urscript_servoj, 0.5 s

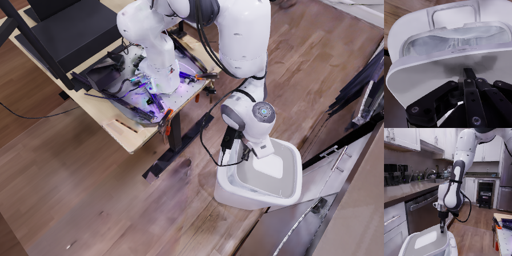R joints -9 35 6 -137 -3 175 -20, 484 -7 -235, 5 4 -100, -33 94 2, 0. Camera 516 -398 626, -30 34 -89, 75 66 0
servoj([-0.1508, 0.6029, 0.1019, -2.3996, -0.0446, 3.0598, -0.3436])
rq_move(255)

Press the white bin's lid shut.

servoj([-0.0711, 0.7775, 0.0166, -2.3268, -0.0554, 3.1214, -0.3300])
